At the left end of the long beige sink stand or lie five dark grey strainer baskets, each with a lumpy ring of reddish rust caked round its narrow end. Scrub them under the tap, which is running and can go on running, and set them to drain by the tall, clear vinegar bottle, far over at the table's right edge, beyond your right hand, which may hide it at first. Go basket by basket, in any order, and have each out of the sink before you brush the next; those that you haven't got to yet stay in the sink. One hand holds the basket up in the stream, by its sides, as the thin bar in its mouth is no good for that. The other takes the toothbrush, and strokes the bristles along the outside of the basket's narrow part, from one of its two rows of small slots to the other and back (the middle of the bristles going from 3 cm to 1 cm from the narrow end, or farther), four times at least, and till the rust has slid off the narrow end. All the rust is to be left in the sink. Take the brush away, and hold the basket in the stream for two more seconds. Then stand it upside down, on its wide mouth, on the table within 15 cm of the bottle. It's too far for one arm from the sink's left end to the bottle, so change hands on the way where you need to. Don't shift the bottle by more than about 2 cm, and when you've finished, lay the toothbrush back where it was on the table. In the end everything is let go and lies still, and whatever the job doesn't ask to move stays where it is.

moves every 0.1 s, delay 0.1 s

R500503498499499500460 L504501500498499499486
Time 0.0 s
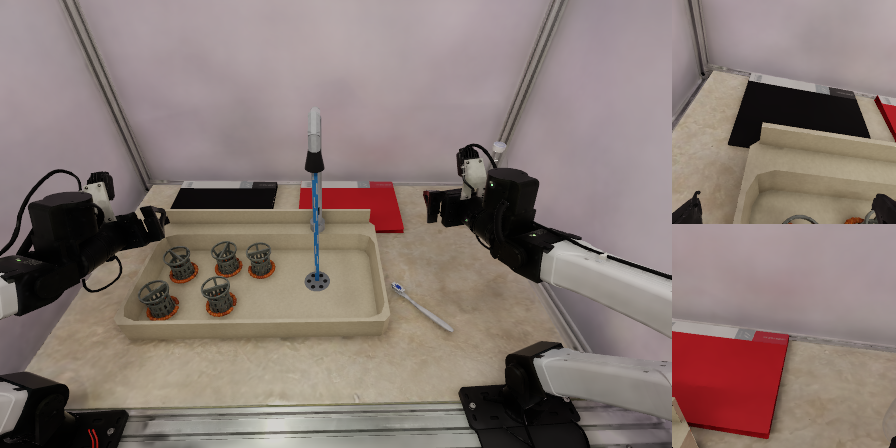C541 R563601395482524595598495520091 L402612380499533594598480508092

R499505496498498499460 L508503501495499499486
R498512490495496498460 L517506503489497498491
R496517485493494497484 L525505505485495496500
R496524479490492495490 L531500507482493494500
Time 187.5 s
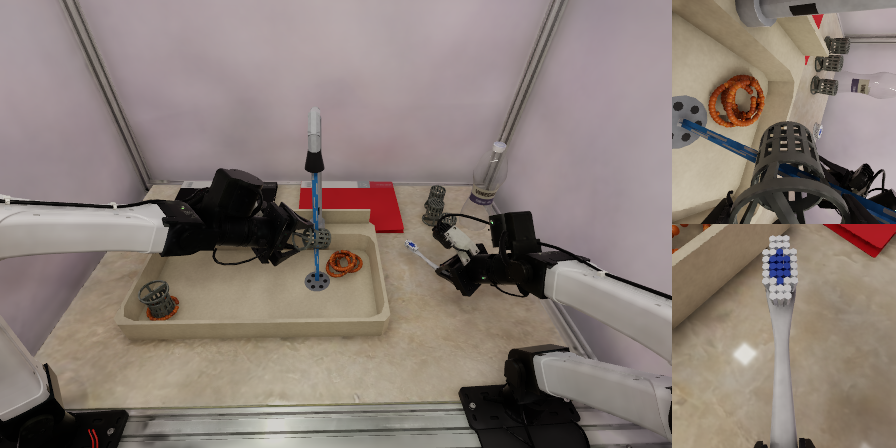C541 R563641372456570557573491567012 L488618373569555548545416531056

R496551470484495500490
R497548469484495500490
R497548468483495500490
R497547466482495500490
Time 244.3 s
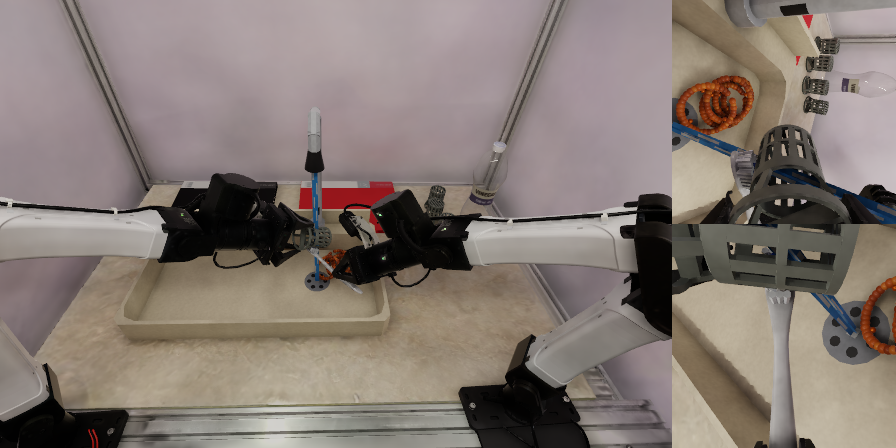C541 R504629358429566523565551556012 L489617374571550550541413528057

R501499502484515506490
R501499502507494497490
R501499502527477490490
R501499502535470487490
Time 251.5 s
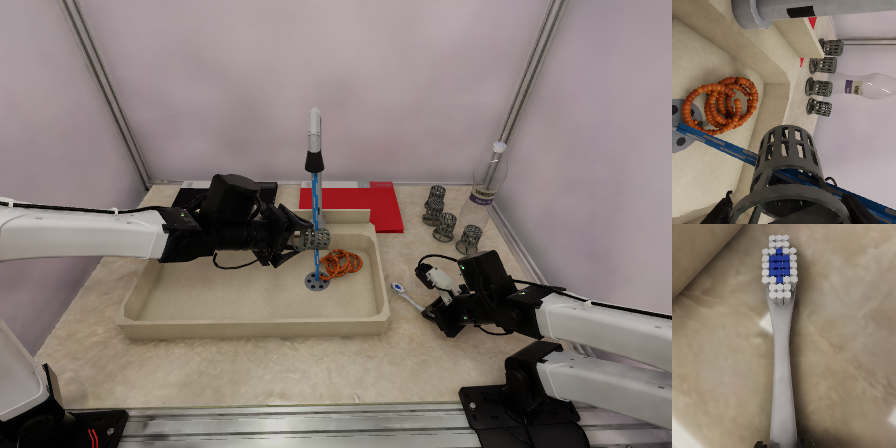C541 R555658355458578546575501566012 L488618374570551550542414529057

R499503500
R500503499
R500503498
R500503498
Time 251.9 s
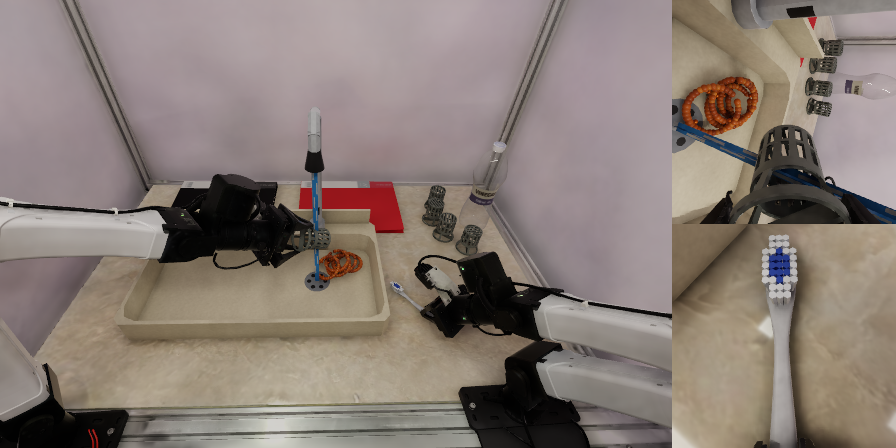C541 R555658356457577547575501566012 L488618374570551550542414529057

R501503498
R501503498
R501503497
R501503497
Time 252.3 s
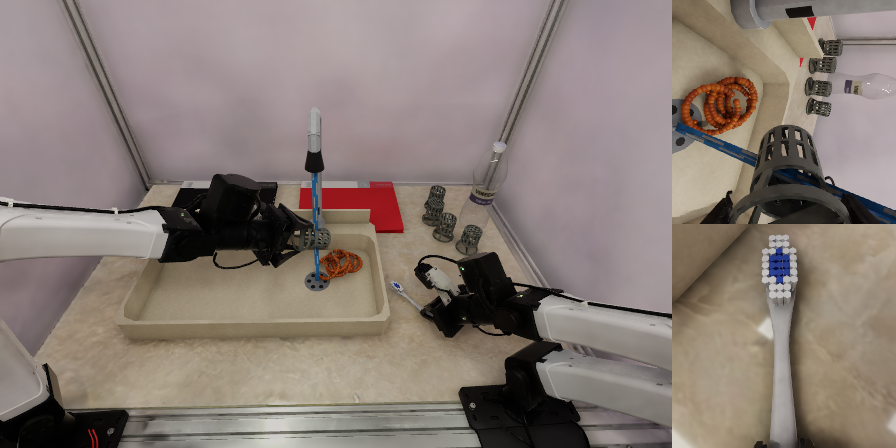C541 R555658356457577548575501566012 L488618374570551550542414529057

R501503497
R501503497
R501503497
R501503497
R501503497
R501502497
R501502497
R501502497
R501502497
R501502497
R501502498
R501502498
R501502498
R501502498
R501502498
R501502498
R501502498499500500517
R501502498499500500517
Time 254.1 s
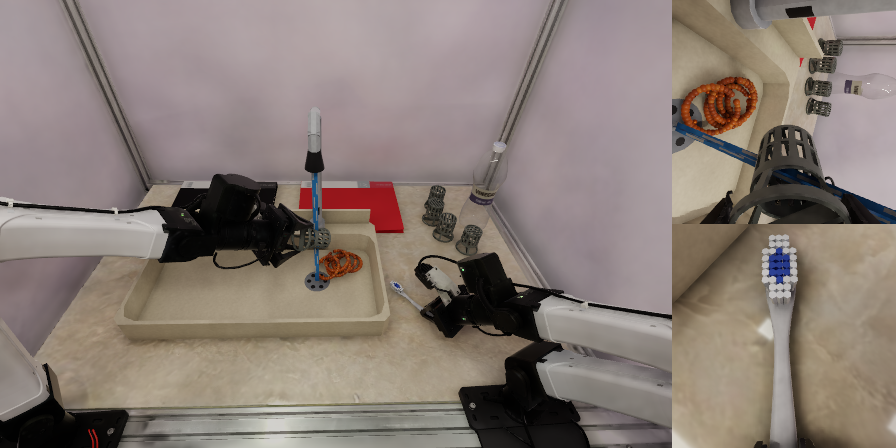C541 R555658356457577548575501566013 L488618374570551550542414529057

R501502498499500500515
R501500502
R501500502
R501500502
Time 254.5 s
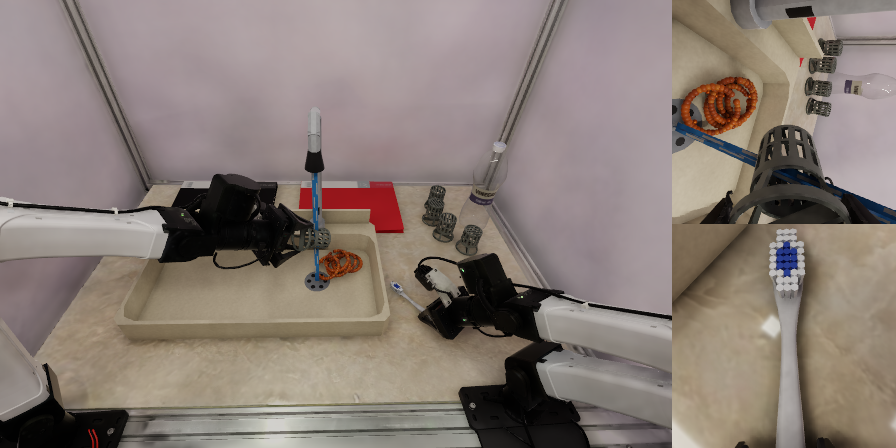C541 R555659355456577546574502567028 L488618374570551550542414529057

R501491502 L501500500501500500490
R500484502 L503499499502500500490
R500470502500500500500 L506498499505500499490
R497455505499501502500 L508497498507499498490
R495451510501501503500 L508497500508499498490
R491448515498502508500 L509498501511498497490
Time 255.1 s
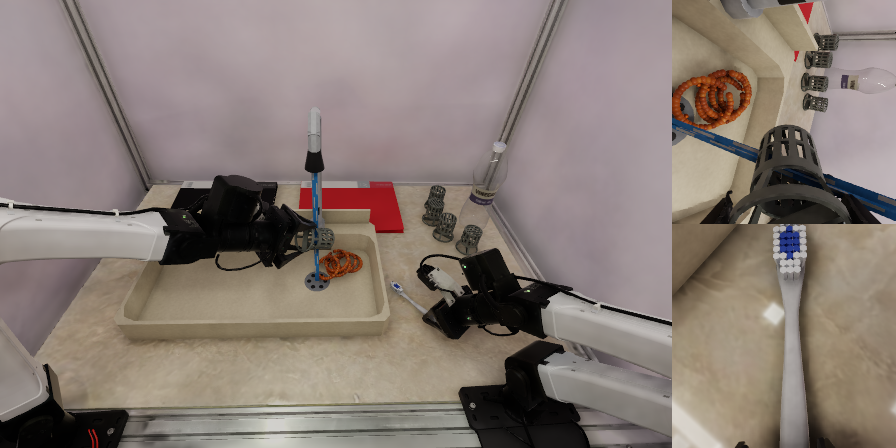C541 R556655353459581543575503566028 L491616372572549550541413527057

R490453514493504510500 L510501501513497498490
R487454516487505514540 L513504500516496498490
R482454516485505517540 L515508500517496498490
R480455516483506520540 L515510501518495498490
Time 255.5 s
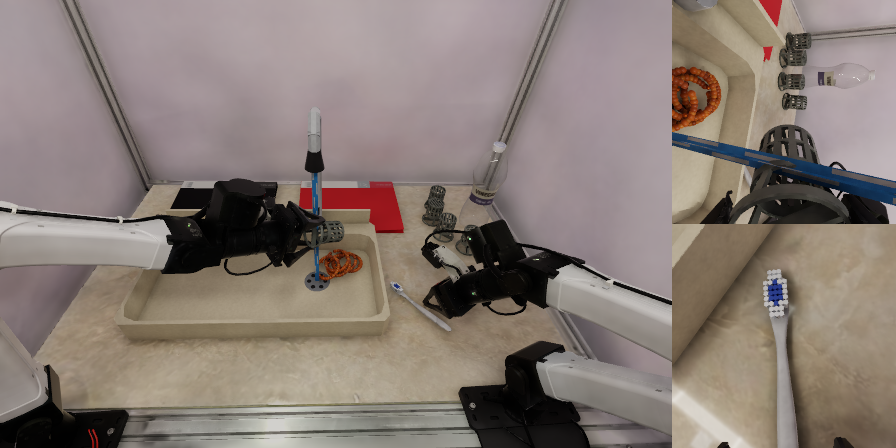C541 R556644356458583537579513560055 L496612370574538555535408516057

R479455514483506521520 L513510503518495498490
R478453515484506522514 L512506503519494498490
R478453515484506522500 L513503502519494497490
R479454514483506522500 L513503501519494497490
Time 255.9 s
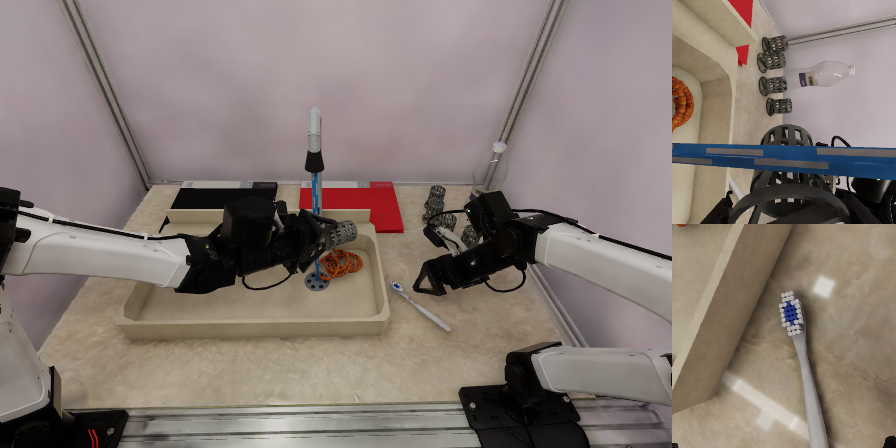C541 R553637360450584522581535547086 L502611369575526561532405502057

R479453514483506522500 L512504501519494497490
R479453514483506522500 L511505501519494498490
R479453514483506522500 L511503501519494497490
R480453513482506522500 L511501500520494497490
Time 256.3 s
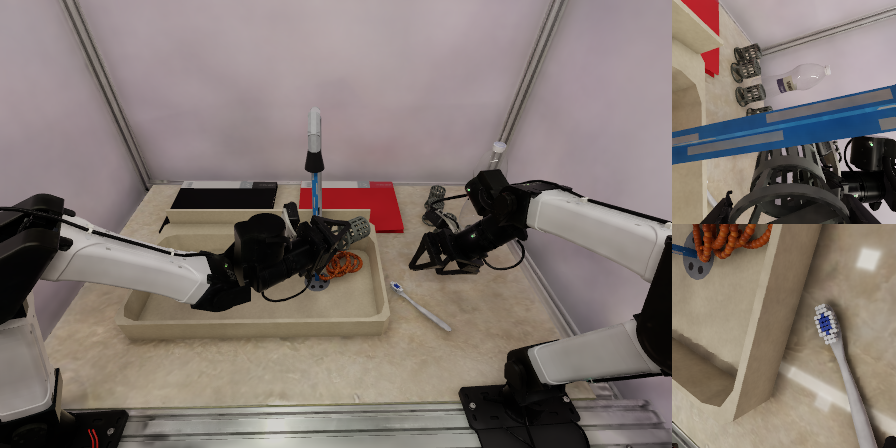C541 R550629363440580510578555530086 L509610368574512566527405487057

R481453513482507521500 L513498500520494496490
R481452513482507521500 L513494500520494495490
R481452513482507522500 L514489500520495494490
R482453512483507522500 L513486500520495494490
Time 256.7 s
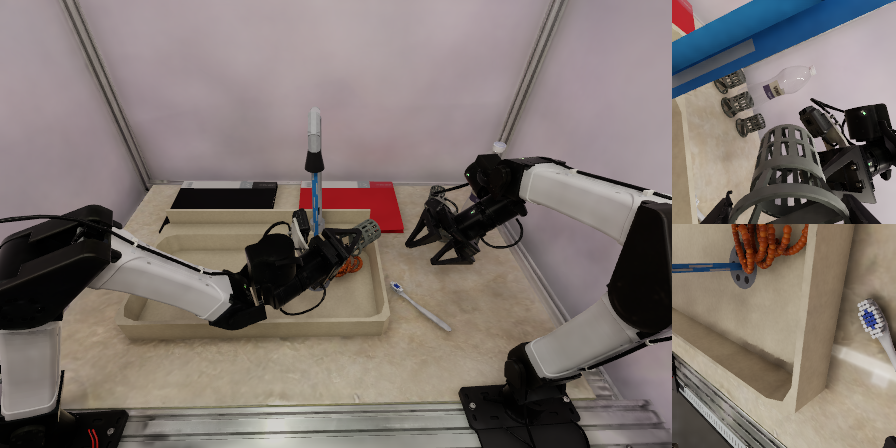C541 R546620366431572499572569510086 L514612366573500568526407473057

R484455512484507521500 L511487500518495494490
R486460510488505518500 L508491500515495496490
R487462510491505516500 L505495500512496497490
R488465509493504515500 L503497501510496498490
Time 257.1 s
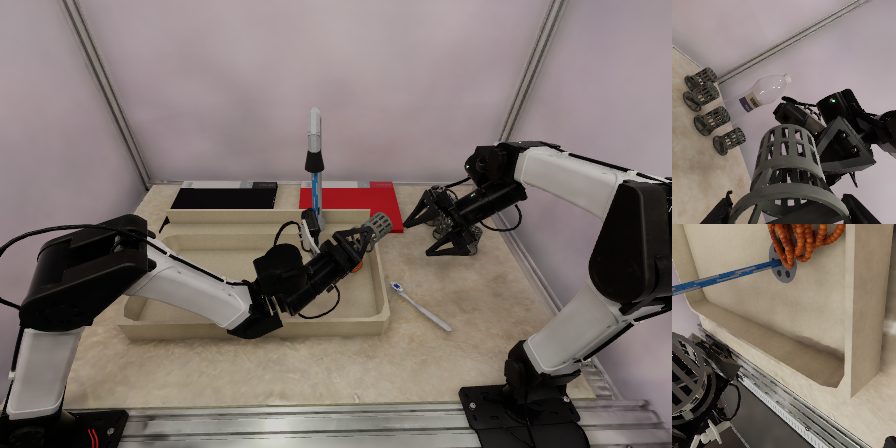C541 R543614368422562492563577490086 L519608366571486569521411459057

R489467509495504514500 L502499502508496499490
R490468510496503513500 L502502501507497499490
R491470511497503512500 L502504500506497500490
R492471511498503512500 L502506500505497500490
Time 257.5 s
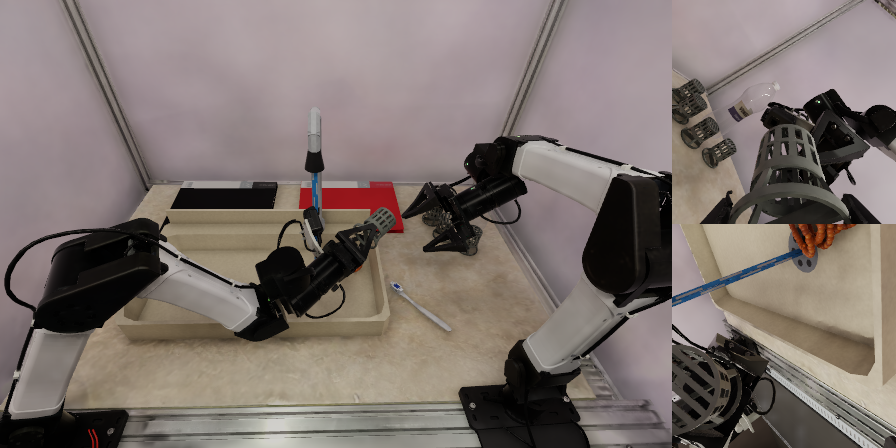C541 R542610369418556489558579480086 L520606366570479569520414454057

R492471511498503512500 L502507500505497501490
R493473510500502511500 L501507501504498501490
R493475510502502510500 L500508501503498501490
R494478509504501509500 L500508502
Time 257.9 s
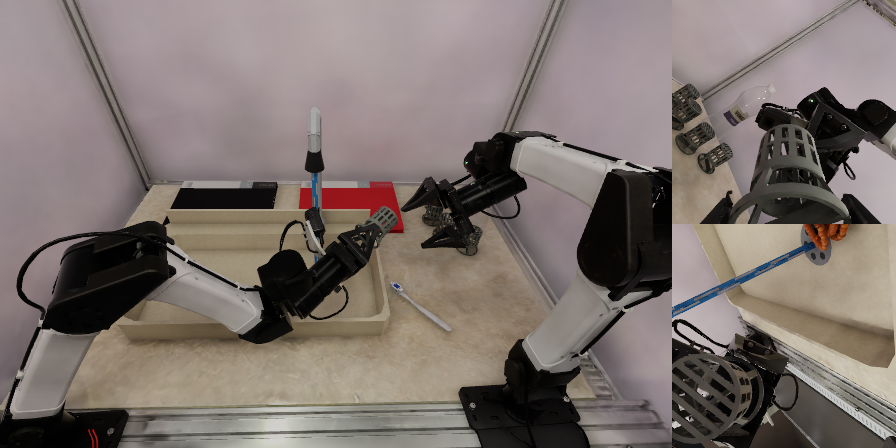C541 R541607370416553487554580473086 L521605365569476568519415451057

R495479508505501508500 L500508502
R495480508505501508500 L500509502
R495480508505501507500 L499509502
R496482508505500507500 L499506501
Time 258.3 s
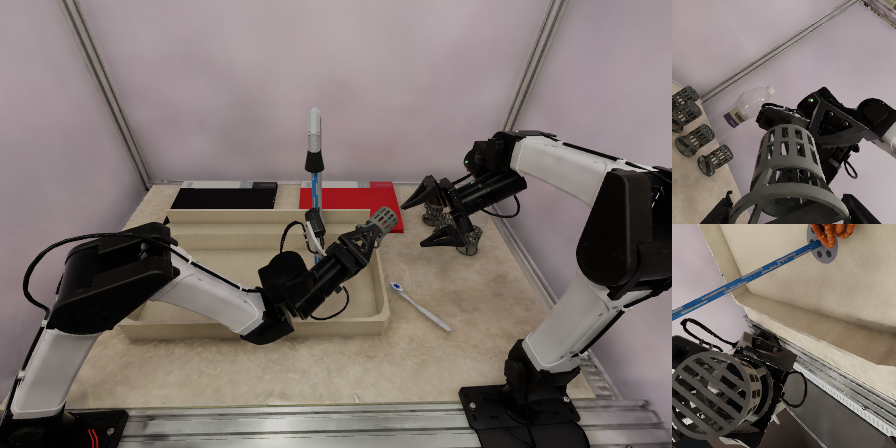C541 R540606370415551488552581472086 L521606365568475569520416450057

R497486506505500505500 L499502501
R498493504503500503500
R499499501
hold
